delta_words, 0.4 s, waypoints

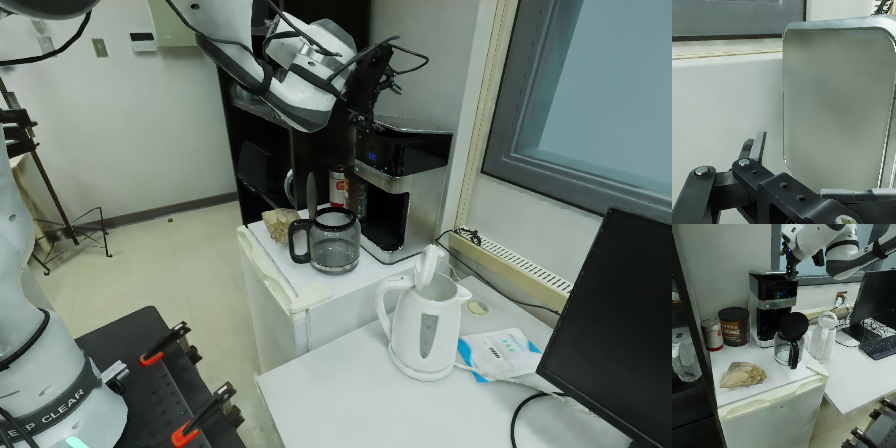R 136 163 845, 74 50 45, -43 86 -26, 88. Camera 576, 0 50 87, 100 0 0

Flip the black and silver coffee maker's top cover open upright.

R left 1 up 1 near 2 tipaway 0
